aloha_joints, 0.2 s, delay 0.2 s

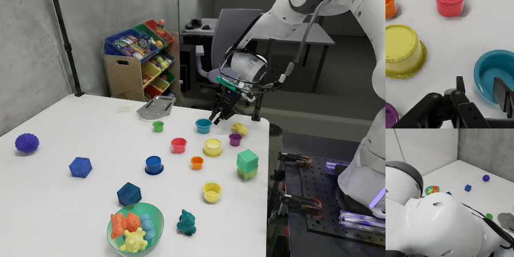R joints -55 55 4 -95 55 127 39, 492 -385 73, 51 50 -70, 70 -71 0, 38. Camera 349 561 659, 21 -81 -55, -97 -25 0
[-0.961, 0.965, 0.066, -1.662, 0.968, 2.212, 0.681, 0.44]

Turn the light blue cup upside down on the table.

[-0.932, 1.047, 0.090, -1.607, 0.983, 2.263, 0.680, 0.43]
